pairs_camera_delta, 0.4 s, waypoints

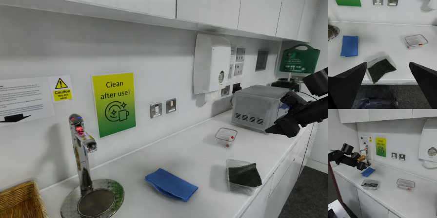R 384 61 620, -50 41 76, 74 -26 62, 81. Camera 527, 1 -95 -31

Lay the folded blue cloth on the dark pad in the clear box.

position x=-76 y=+54 z=+0 rotation rx=+13.5 ry=-15.3 rz=-21.0 grip=-15
